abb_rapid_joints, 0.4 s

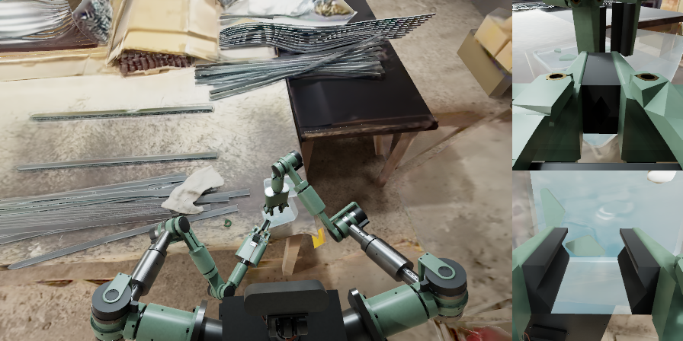R joints 157 -104 -97 -55 11 117 21, 473 -49 73, -1 0 -100, 25 -97 0, 32. L joints 24 92 49 -99 27 104 -138, 415 -3 79, 85 -51 -12, -51 -86 1, 0. Camera -117 48 1321, 55 -1 -84, -6 -100 -2
T_ROB_R: MoveAbsJ [157.0,-104.5,-97.0,-54.9,11.5,117.3,21.2], vmax, fine, tool0;
T_ROB_R: g_MoveTo 31.6;
T_ROB_L: MoveAbsJ [24.1,92.4,48.8,-99.2,26.9,104.3,-138.5], vmax, fine, tool0;
T_ROB_L: g_MoveTo 0.0;

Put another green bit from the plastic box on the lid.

T_ROB_R: MoveAbsJ [153.9,-104.1,-99.6,-56.9,13.2,116.0,22.4], vmax, fine, tool0;
T_ROB_R: g_MoveTo 17.3;
T_ROB_L: MoveAbsJ [23.9,92.3,48.6,-99.9,26.3,103.7,-138.1], vmax, fine, tool0;
